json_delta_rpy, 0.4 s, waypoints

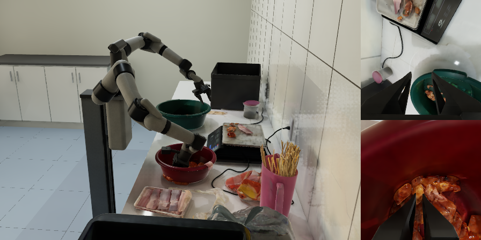R 303 -247 25, -47 -4 -88, -12 99 2, 13. L 428 331 209, 39 -1 -92, -85 -38 -36, 44. Camera 497 -1749 847, -10 93 -34, 99 11 0

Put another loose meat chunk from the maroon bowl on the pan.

{"right": {"position": {"x": 1.3, "y": 0.9, "z": 11.2}, "rotation": {"roll": 0.0, "pitch": 0.0, "yaw": -0.5}, "grip": 0.11}, "left": {"position": {"x": 0.1, "y": 0.2, "z": 0.1}, "grip": 0.51}}
